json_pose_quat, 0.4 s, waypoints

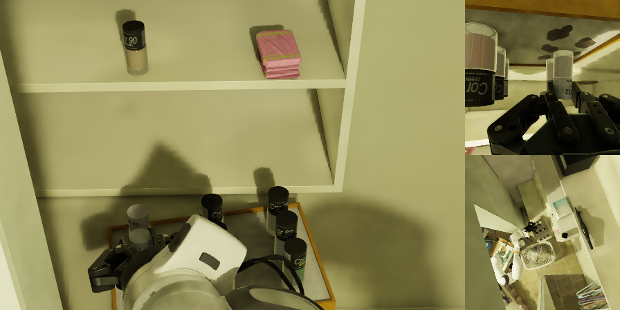R 693 -261 877, 83 -38 -42, 42 91 0, 27. Camera 169 65 1504, 57 -52 -63, -68 -74 -1
{"arm": {"position": [0.693, -0.261, 0.877], "rotation": [0.527, 0.179, 0.823, -0.114], "gripper": 0.027}}

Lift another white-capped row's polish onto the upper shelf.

{"arm": {"position": [0.681, -0.265, 0.987], "rotation": [0.524, 0.179, 0.825, -0.114], "gripper": 0.000}}
